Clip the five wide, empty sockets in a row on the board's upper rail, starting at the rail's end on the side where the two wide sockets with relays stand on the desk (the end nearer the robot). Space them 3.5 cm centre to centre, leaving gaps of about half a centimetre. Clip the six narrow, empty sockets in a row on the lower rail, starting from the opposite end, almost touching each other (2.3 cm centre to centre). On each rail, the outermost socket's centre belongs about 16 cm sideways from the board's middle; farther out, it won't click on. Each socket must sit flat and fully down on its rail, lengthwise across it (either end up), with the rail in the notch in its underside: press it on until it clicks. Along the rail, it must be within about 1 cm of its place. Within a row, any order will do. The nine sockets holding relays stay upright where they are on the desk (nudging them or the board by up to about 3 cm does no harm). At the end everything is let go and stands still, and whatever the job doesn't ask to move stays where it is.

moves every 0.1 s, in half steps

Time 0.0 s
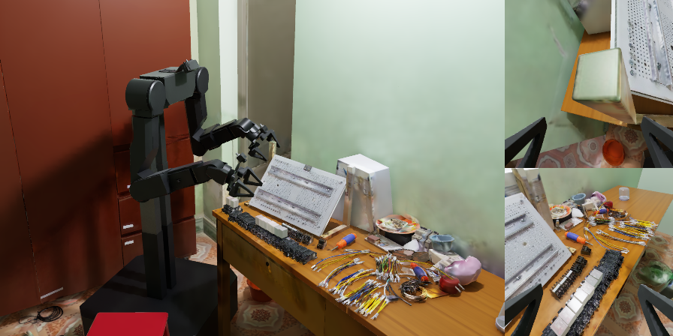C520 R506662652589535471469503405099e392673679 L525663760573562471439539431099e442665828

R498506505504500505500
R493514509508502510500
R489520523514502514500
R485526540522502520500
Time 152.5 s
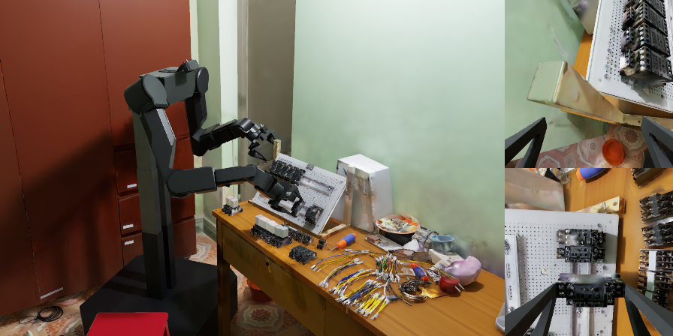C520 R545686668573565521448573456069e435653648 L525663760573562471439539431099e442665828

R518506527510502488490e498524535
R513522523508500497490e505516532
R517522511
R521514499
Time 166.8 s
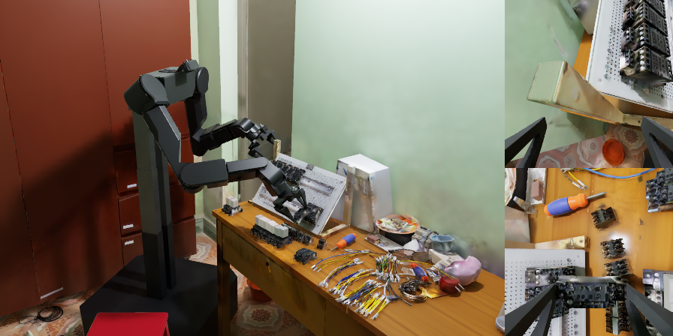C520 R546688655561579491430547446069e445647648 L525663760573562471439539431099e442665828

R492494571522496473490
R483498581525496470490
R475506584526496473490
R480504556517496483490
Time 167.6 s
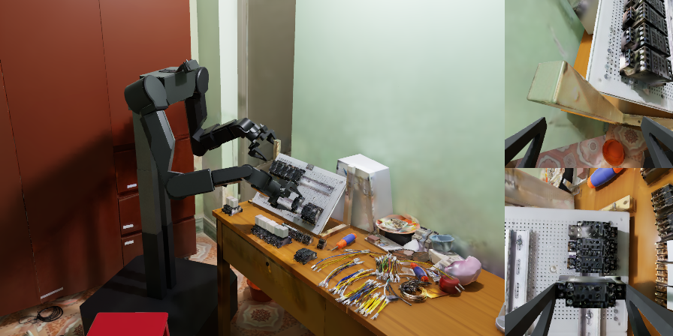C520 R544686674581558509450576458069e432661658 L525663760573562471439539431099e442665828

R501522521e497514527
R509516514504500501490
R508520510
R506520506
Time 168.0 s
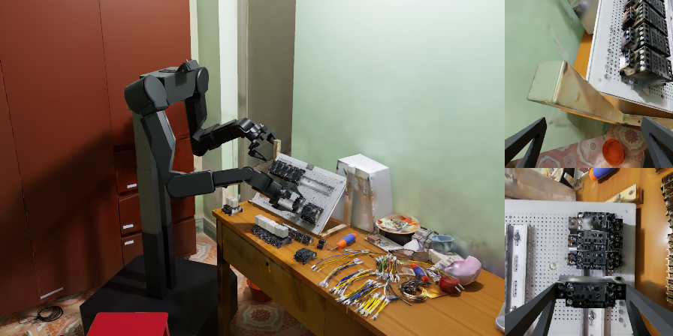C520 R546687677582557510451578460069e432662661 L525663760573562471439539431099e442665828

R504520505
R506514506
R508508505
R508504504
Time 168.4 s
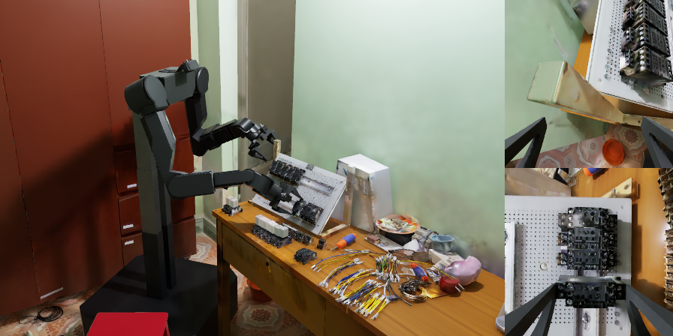C520 R546691677581558510450577460069e433662661 L525663760573562471439539431099e442665828

R510502503
R508500504
R506500504
R506498504
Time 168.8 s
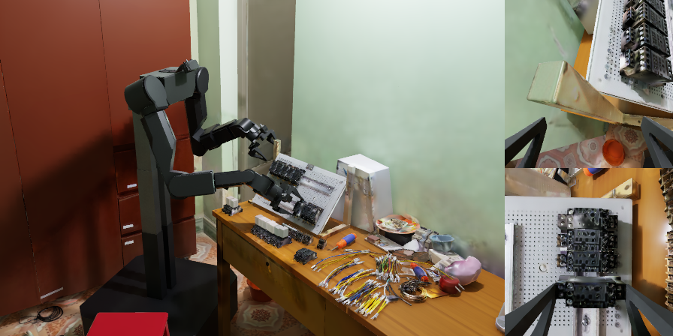C520 R547691677581558510450577460069e433662662 L525663760573562471439539431099e442665828

R506498504
R506498504
R503498503
hold
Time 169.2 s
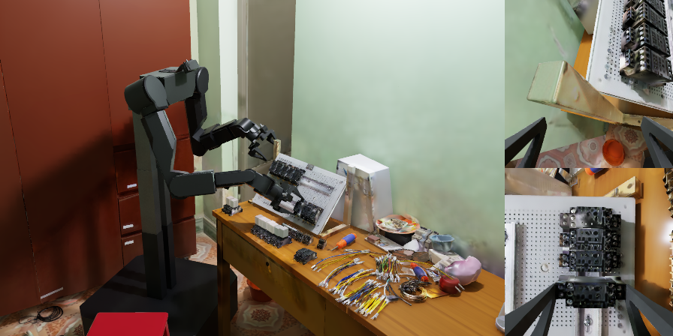C520 R547691678581558510450577461069e434662662 L525663760573562471439539431099e442665828

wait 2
R503500501
R506500500
R506500500502502499490
R506500500
R504502501503502501490
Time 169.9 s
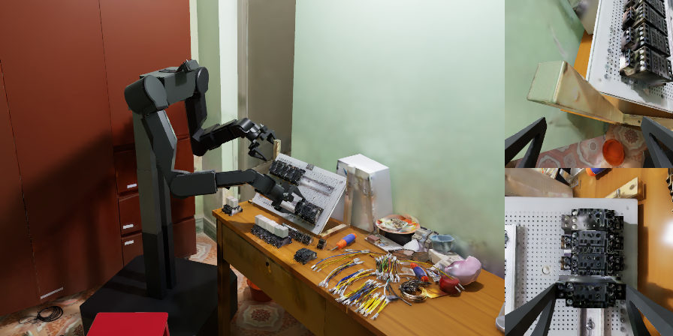C520 R548691678581557510450578461069e435662662 L525663760573562471439539431099e442665828

R504504499
R504500501
R503502501
R503504501
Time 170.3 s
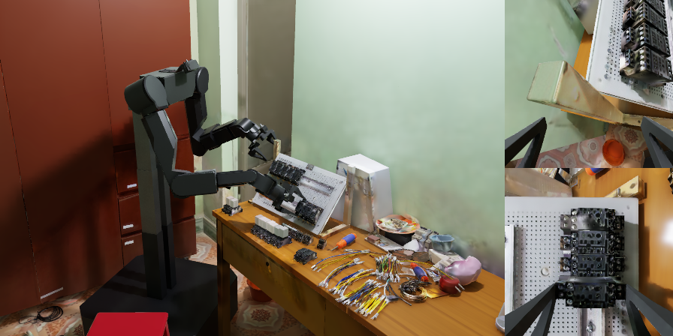C520 R549691678581558510450577461069e435662663 L525663760573562471439539431099e442665828

R502504499
hold
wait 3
R503500501
R501502502501502502490
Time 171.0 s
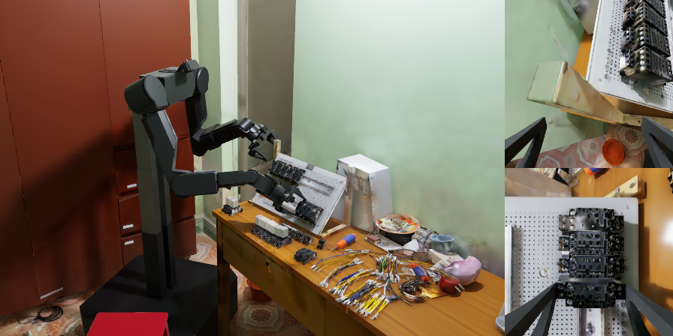C520 R549692678581558510450577462069e436662663 L525663760573562471439539431099e442665828

R501504504
R502502506
R502504506
R503504508
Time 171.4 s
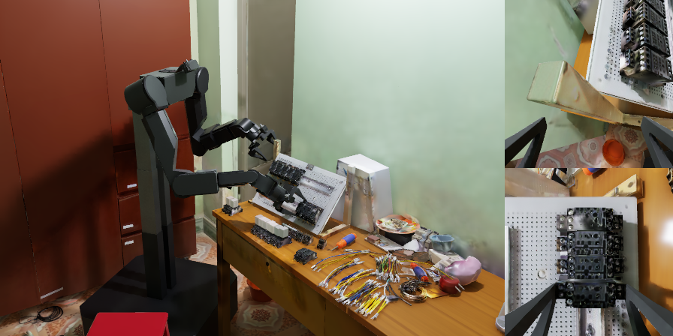C520 R550692678581558509448577462069e436661664 L525663760573562471439539431099e442665828

R503504508
R503504509
R501506508
R502508510
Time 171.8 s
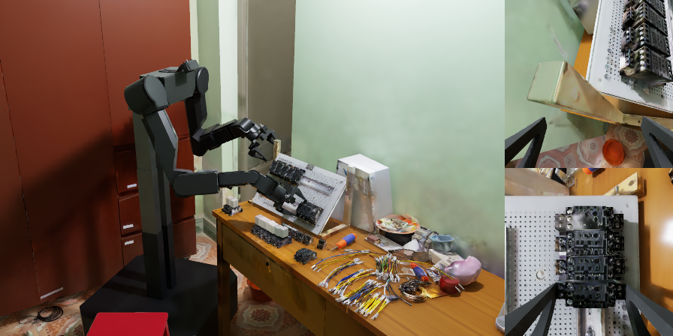C520 R550693678581558509449577463069e437661664 L525663760573562471439539431099e442665828

R502508510
R501510508
R498508507
R498506505
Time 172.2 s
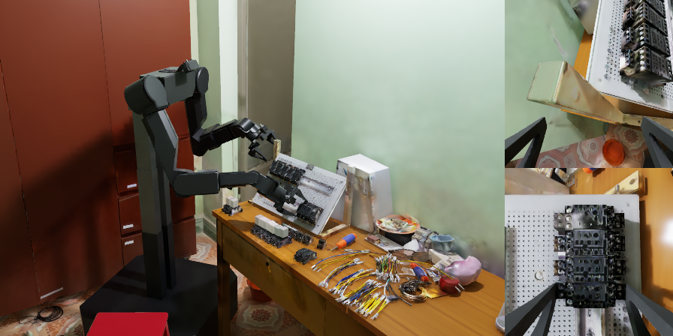C520 R551693679581558509449577463069e437661665 L525663760573562471439539431099e442665828

R498506505
R498506505
R498508505
R498506505
R498508505
R498506505
R498506505
R498506505
R498508505
R498508505
R498508505
R499504503
R501502502
R501502502501500502526
R501502502501500502526
R501502502500498500520
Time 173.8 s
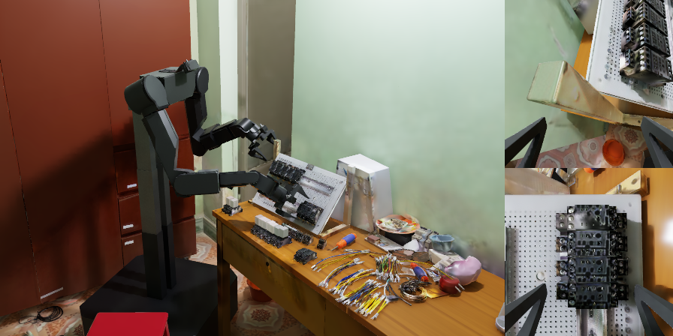C520 R551693679581558509449577463092e437661665 L525663760573562471439539431099e442665828

hold
R495506498
R495506498
R497504499
R493496498
R489490493
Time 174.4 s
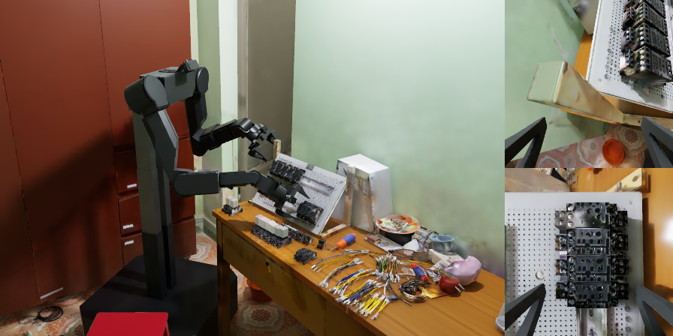C520 R551693679581558510448577463093e437661664 L525663760573562471439539431099e442665828

R481474483
R475458477
R477456461492502501500
R479466454488502507500
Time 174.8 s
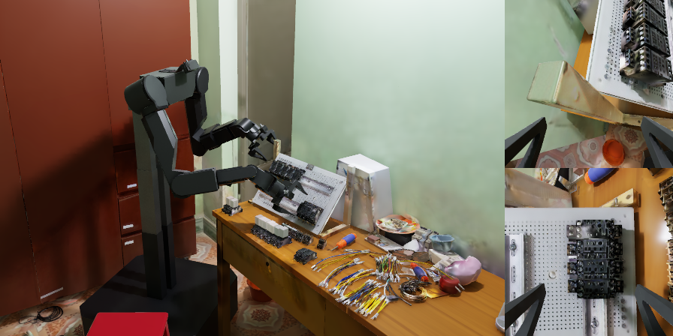C520 R547688674579561508446575462093e436660660 L525663760573562471439539431099e442665828

R494482443479502512500
R512486434469502515500
R526486431468504518500
R521498430467504521500
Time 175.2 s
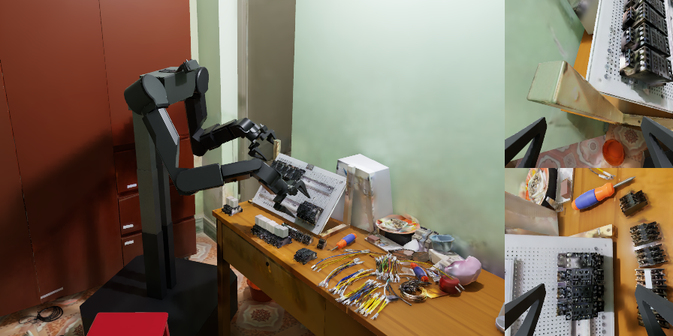C520 R549685662571570494437560451093e442653654 L525663760573562471439539431099e442665828

R506516423468504522494
R500524417467504525494
R498516441478504516500
R498512443481504513500
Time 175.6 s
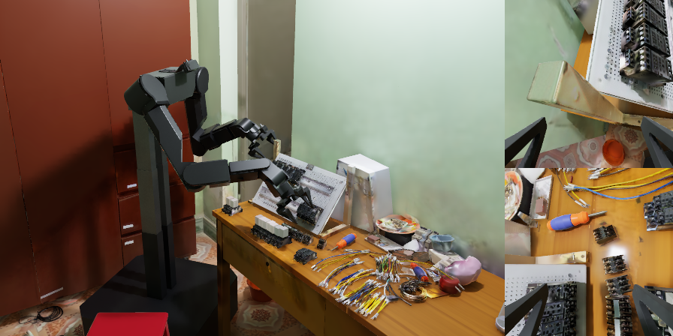C520 R550688651562576480429543444087e449646649 L525663760573562471439539431099e442665828

R494518436476504517500
R494516436478504516500
R491512429478504515500
R487516424476504515500
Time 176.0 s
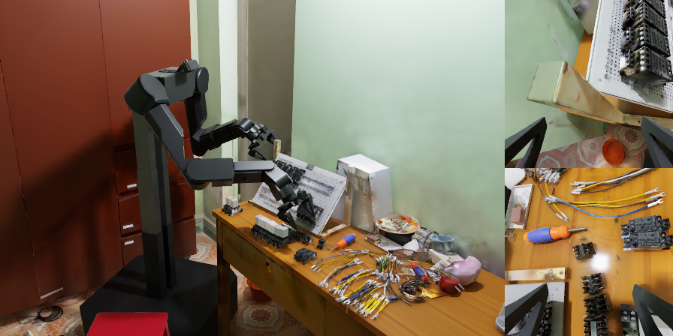C520 R550690642555578470425530441087e452642647 L525663760573562471439539431099e442665828

R485520431478504516500
R485520424478504516500
R488518428478504516500
R485518431478504516500
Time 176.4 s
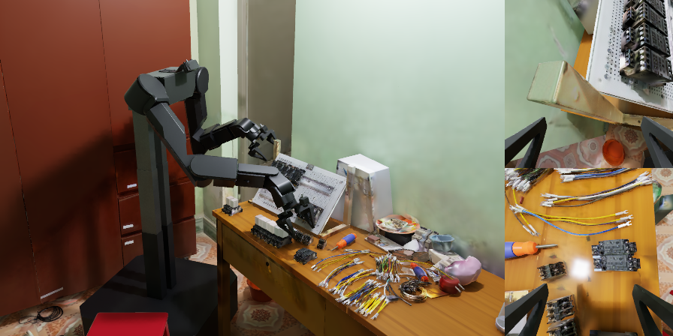C520 R547694629545579458421513440087e455637646 L525663760573562471439539431099e442665828

R490510455486502509500
R492514471489502506500
R494514472489502506500
R493516470490502508500
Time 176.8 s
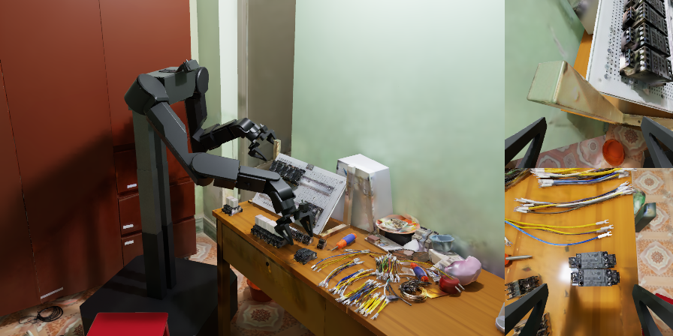C520 R545698620539578450419503442087e457635646 L525663760573562471439539431099e442665828

R499510481491500505500
R504504494495498504500
R504506501
R504508501
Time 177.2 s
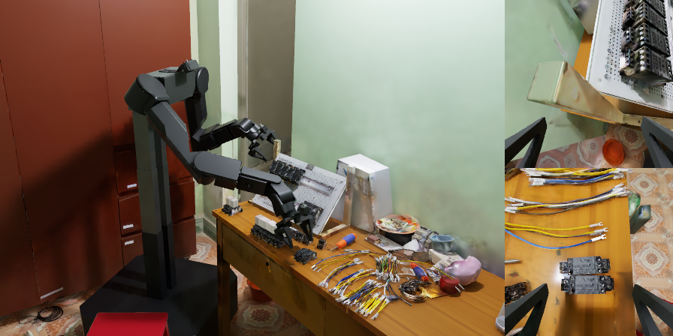C520 R544700618537577449419500441087e459634646 L525663760573562471439539431099e442665828

R506512504
R504514505
R503512503
R503506501
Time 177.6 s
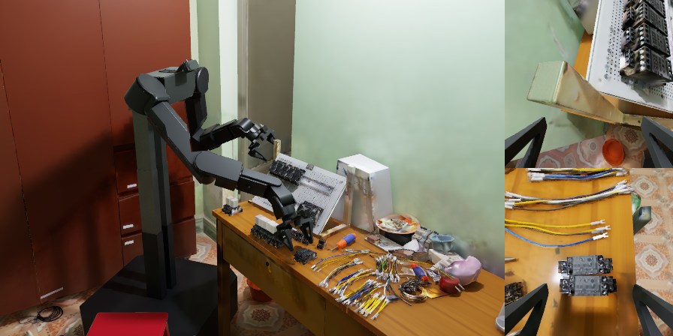C520 R544702618537577448420499441087e460635648 L525663760573562471439539431099e442665828

hold
R506498504
R506496504
R506498504
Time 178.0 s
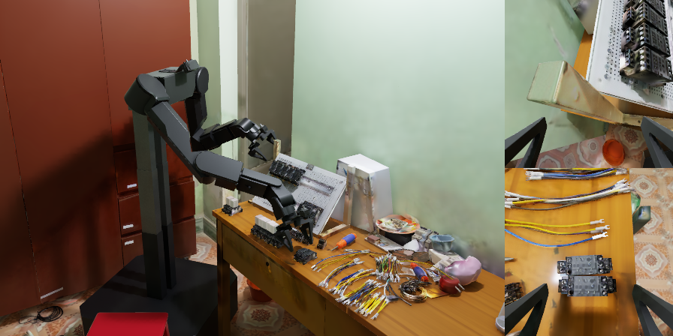C520 R545702618537577448419499441087e460635648 L525663760573562471439539431099e442665828

R505496502
hold
hold
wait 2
R500506500
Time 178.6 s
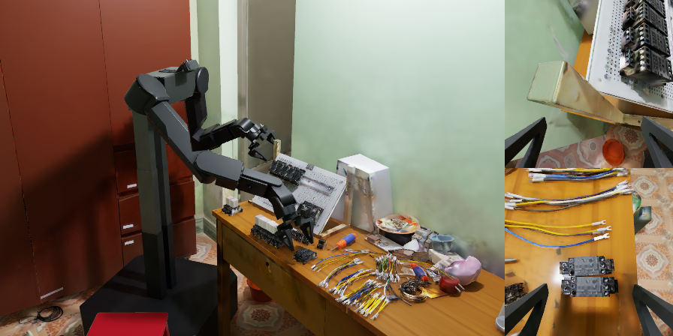C520 R545702618538577448420499441087e460634648 L525663760573562471439539431099e442665828

R500510500
R499520498
R499524498
R497526497
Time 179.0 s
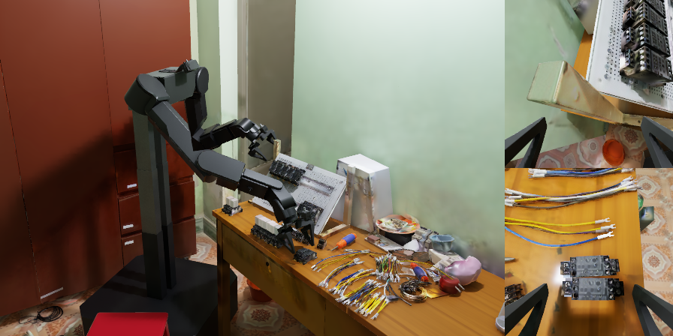C520 R546705618539576448420500440087e462634650 L525663760573562471439539431099e442665828

R495526498
R494524496
R492520496
R494510496499502503491
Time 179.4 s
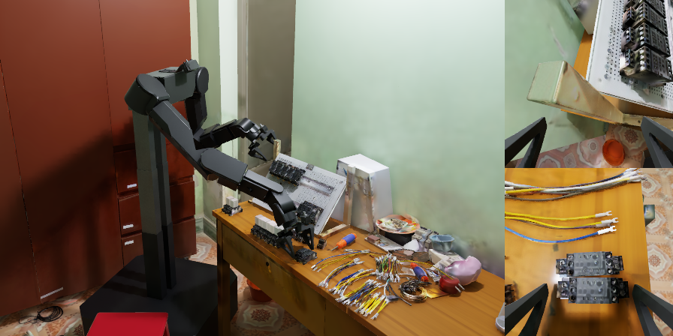C520 R546709618538577448420499440086e464634653 L525663760573562471439539431099e442665828

R497504497498502501491
R499500498500500500495
hold
hold
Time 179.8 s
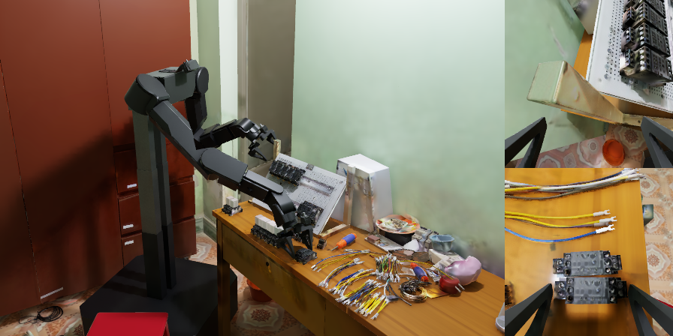C520 R545709618538576448420499441078e464634653 L525663760573562471439539431099e442665828

R499500496
R499500498500500500476
R499500498500500500476
R499500498500500500486
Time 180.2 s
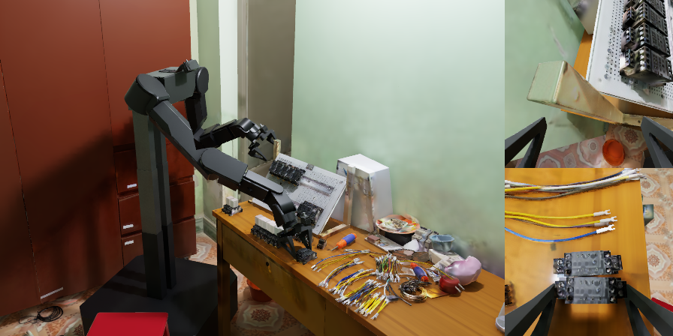C520 R545709618538576448420499441069e464634653 L525663760573562471439539431099e442665828

R499500498500500500486
R500500500500500500486
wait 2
R492492496
R484486491
R491480493
R485490499
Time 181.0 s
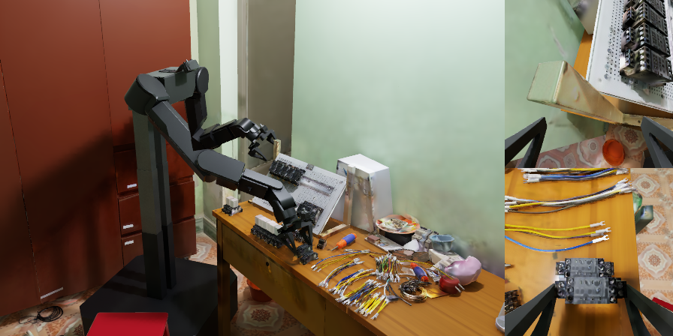C520 R545704616538577448419501442069e461634649 L525663760573562471439539431099e442665828

R486480514
R491458516
R500454536503494490490
R503460556506494483490
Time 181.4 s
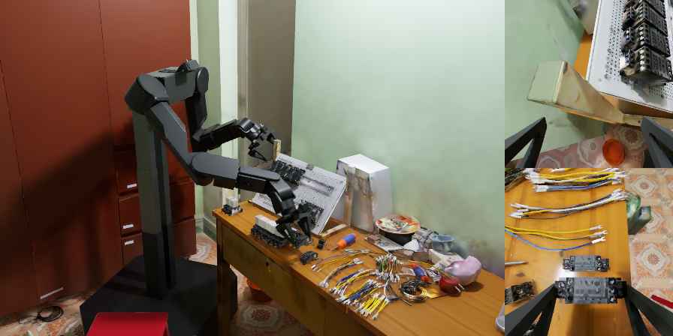C520 R544695620540576449419504442069e456635645 L525663760573562471439539431099e442665828

R501480568510494486490
R499488573513494484490
R500482570515498482490
R500482577516496479490
